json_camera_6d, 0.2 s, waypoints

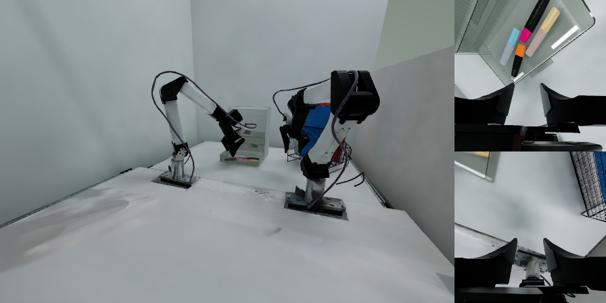R 309 -10 874, -3 72 70, 100 -2 6, 59. L 23 -1 1060, 36 65 67, 46 50 -73, 59. Camera 399, 0 -96 -29
{"right": {"position": [0.309, -0.010, 0.874], "rotation": [-0.058, -0.699, 0.713, 0.998, -0.023, 0.059], "gripper": 0.059}, "left": {"position": [0.023, -0.001, 1.060], "rotation": [0.810, -0.573, 0.120, 0.462, 0.499, -0.733], "gripper": 0.059}}

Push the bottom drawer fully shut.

{"right": {"position": [0.309, -0.010, 0.874], "rotation": [-0.057, -0.699, 0.713, 0.998, -0.022, 0.058], "gripper": 0.060}, "left": {"position": [0.037, -0.003, 1.051], "rotation": [0.606, -0.784, 0.135, 0.678, 0.421, -0.602], "gripper": 0.068}}
